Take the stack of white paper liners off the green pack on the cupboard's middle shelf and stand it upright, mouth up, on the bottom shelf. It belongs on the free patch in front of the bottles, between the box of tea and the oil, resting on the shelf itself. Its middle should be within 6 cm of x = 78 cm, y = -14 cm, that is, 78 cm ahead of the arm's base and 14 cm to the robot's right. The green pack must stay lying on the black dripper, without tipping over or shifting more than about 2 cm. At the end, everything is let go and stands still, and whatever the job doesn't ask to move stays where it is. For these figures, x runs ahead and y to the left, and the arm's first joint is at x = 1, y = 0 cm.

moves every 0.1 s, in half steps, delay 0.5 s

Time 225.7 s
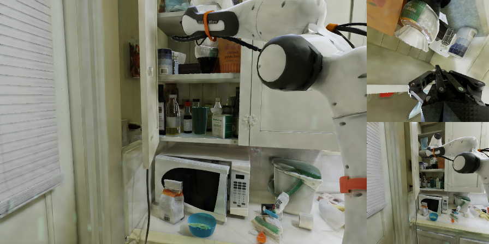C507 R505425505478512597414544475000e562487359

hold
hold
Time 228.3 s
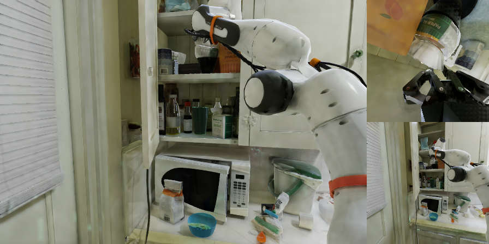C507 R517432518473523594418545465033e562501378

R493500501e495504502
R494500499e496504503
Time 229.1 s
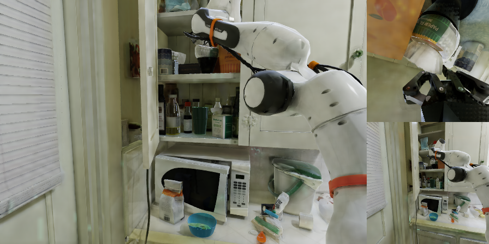C507 R516434519472523593418546464033e562502378

R523512515494506506500e484512507
R516512512495506504500e484510505
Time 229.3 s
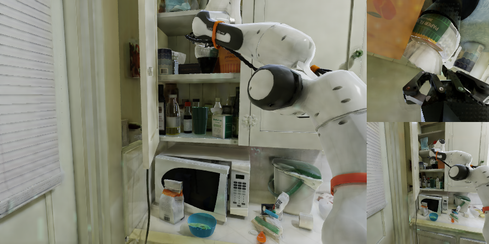C507 R514433518472522593420548464033e563501378

R510508506495504504500e483508502
hold
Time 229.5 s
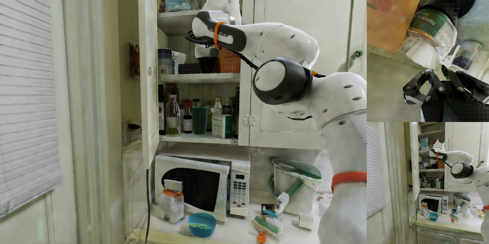C507 R513432517471522593420548464033e564501378

R499496497
hold
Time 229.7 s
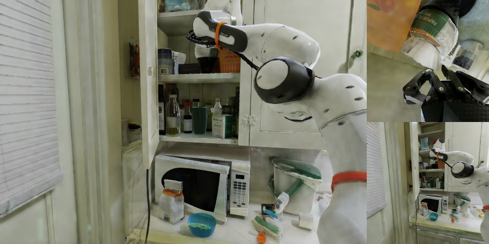C507 R515433518472522593419547464033e564501378

R504500500
R505504503
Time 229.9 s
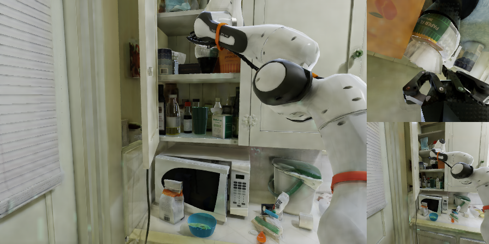C507 R516434519472523593418546465033e564502379

R505504503
R503504504
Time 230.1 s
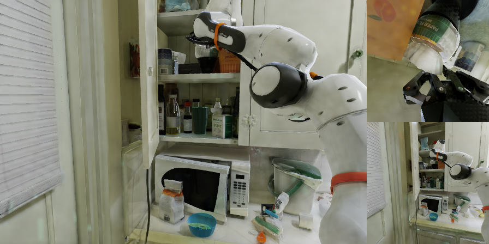C507 R515434519472522594418545465033e563502379

hold
hold
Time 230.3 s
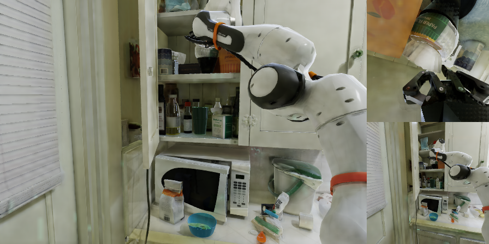C507 R515433518473522594418545465033e562502379

hold
hold
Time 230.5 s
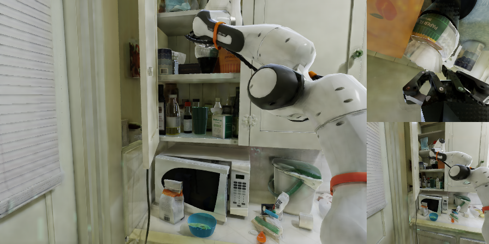C507 R516433518473523594418545465033e562503379

hold
hold
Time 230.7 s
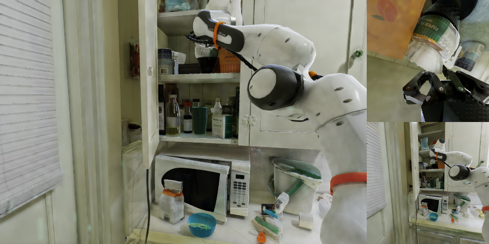C507 R516434519473523594418545465033e562503379

hold
R498500499
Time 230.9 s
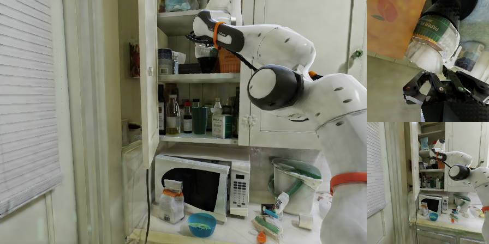C507 R516434519473523593418545465033e562503379

R498500495
R498500492
R497502489e539448460
R499500490e539448460
R500500491
R505500491
R504500493
R501500494e523470476
R501500494
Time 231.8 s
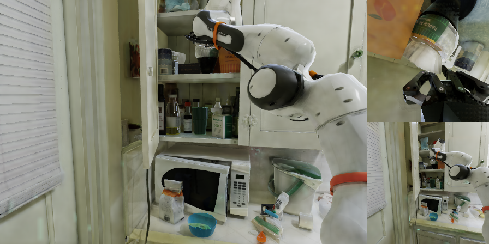C507 R515434518472523593418545464033e563501378

R500506496
R494516499
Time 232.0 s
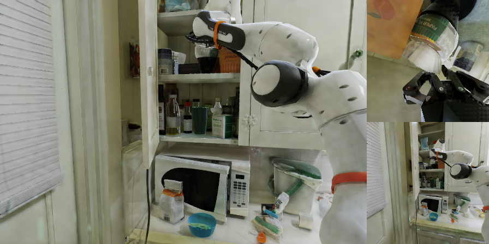C507 R515434518472523593419546464033e564500377

R488526505
R486526508
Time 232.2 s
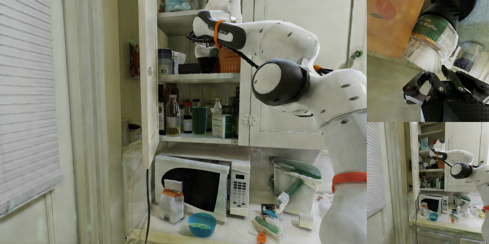C507 R515434518472523593419546465033e565499377

R491520509
R497508505
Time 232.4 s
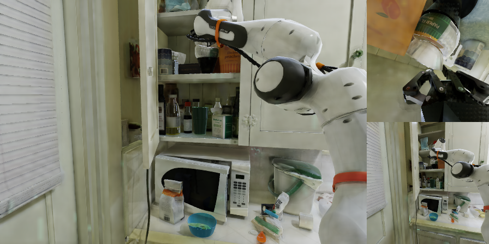C507 R517431517473521594418545466033e566498375

hold
R502496501
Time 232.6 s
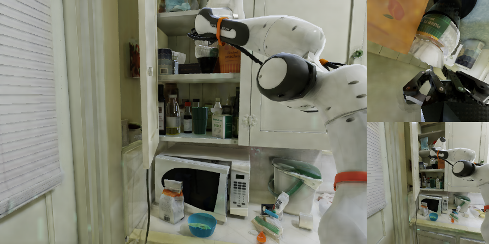C507 R517431516473522594418545466033e567496374

R502496501
R500496500
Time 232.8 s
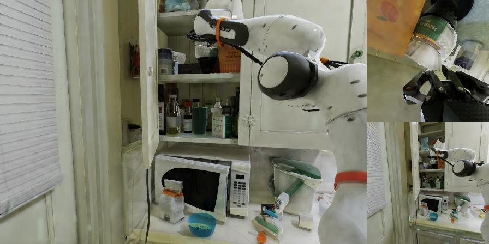C507 R515434517473523593418545465033e567496374

R501494494
R503490490
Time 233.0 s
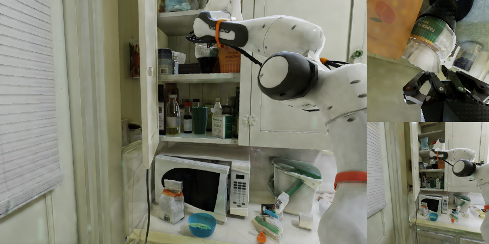C507 R515434517473523593418545465033e567496374

R501492489
R502494492500500500466
R498500495500500500466
R499504497500500500469
R499506497500500500478
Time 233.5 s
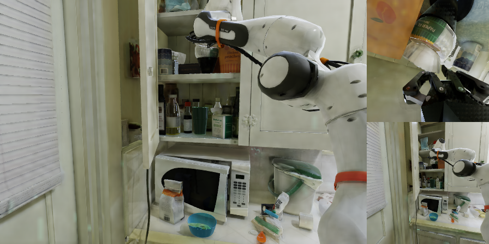C507 R515434517473523593418545465033e567496374

R499504497500500500487
R499504497
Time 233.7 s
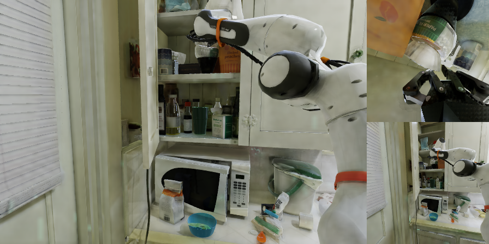C507 R516433516473523594418545465032e567496373

hold
hold
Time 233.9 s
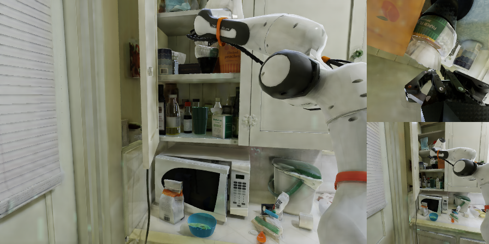C507 R516432516473523594418545465017e567495373

hold
hold
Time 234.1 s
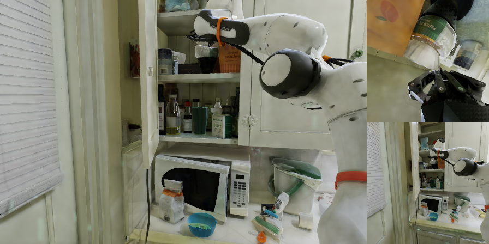C507 R516433516473522594418545465003e568495372

hold
hold
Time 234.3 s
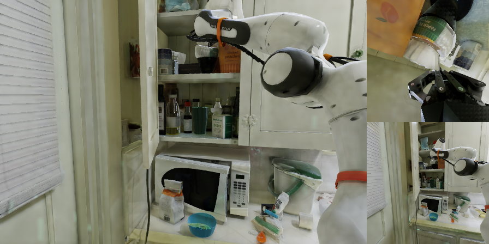C507 R516433516473523594418545465002e568494372

hold
hold
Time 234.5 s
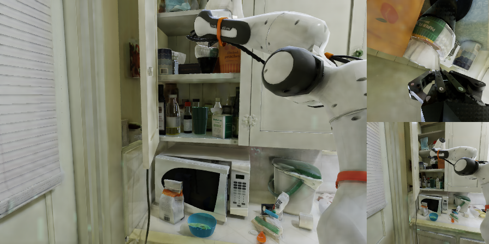C507 R516433516473523594418545465002e568494371

hold
hold
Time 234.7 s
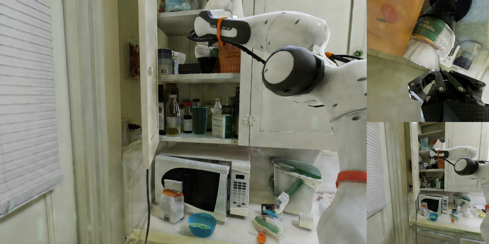C507 R516433516473523594418545465002e568493371

hold
R500490500504500500498
R498482499506500501498
R497476498510500503498
R497474498512500502498
R488476489511502501498
R481480480509502500498
R473486466505504498498
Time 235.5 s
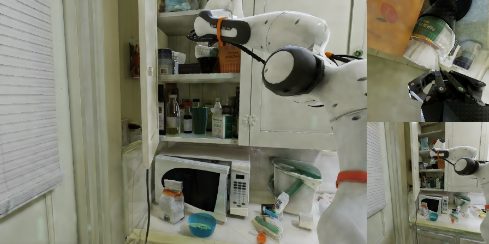C507 R515432516473522594418545465002e568493371

R466488454504504497498
R462492433500508496498
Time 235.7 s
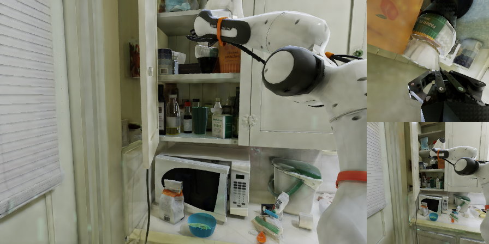C507 R515430515472519594417545466002e568493371

R462496417500510496498
R476500432498510495498
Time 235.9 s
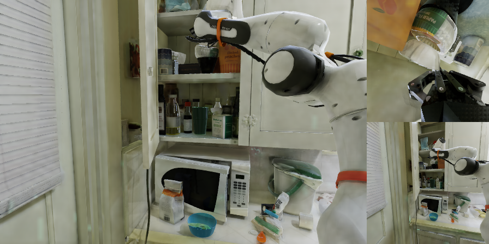C507 R514429515471517594417545467002e569493371

R482504426498512495498
R487506421498512495498
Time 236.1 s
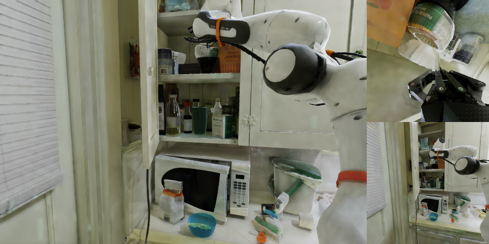C507 R512428513470515594417544467002e569492369

R488506424500512496498
R484506415500512496498
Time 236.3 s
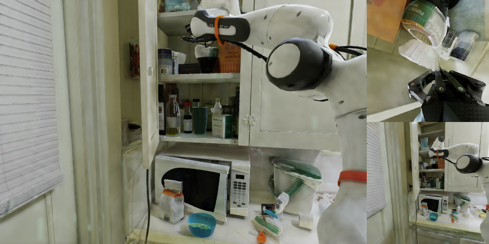C507 R507427508471515594416544467002e569488364

R483504408500512496498
R485504416500512496498
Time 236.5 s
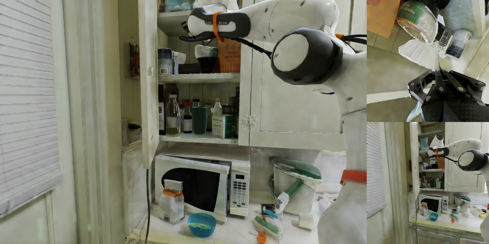C507 R504426502472515595416544468002e569485359

R485508412498512495498
R485514409498514495498
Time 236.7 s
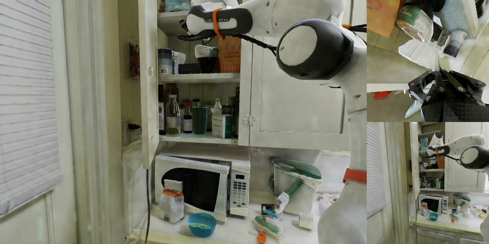C507 R502427497473516595416544469002e570483354

R489516418498514495498
R492540429498514495498
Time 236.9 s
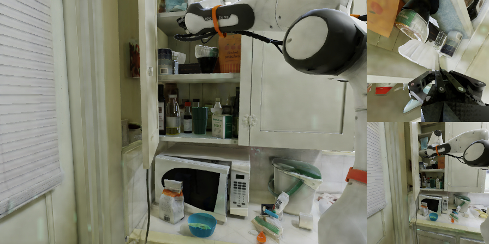C507 R501427493475516595415544470002e570481350

R495562440497512496498
R500572452497510496498
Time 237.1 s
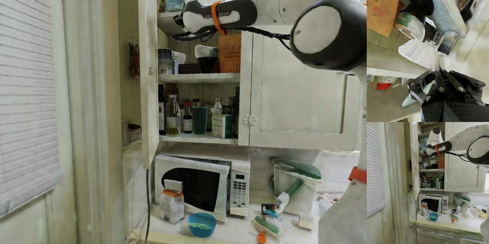C507 R498427487476516596415544471002e570479344

R502582467497508496498
R507584476500506496498
